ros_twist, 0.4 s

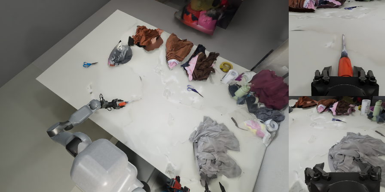R 296 -572 267, 70 41 -59, 48 -88 -3, 89. L 474 332 8, 70 -50 -51, -58 -81 -1, 61. Camera 120 -162 1367, 36 25 -90, 57 -82 0

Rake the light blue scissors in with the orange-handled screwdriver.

right_twist: {linear: {x: 0.000, y: 0.000, z: 0.000}, angular: {x: 0.00, y: 0.00, z: 0.00}}
right_gripper: {position: 0.089}
left_twist: {linear: {x: 0.008, y: 0.001, z: 0.018}, angular: {x: 0.00, y: -0.03, z: 0.00}}
left_gripper: {position: 0.058}
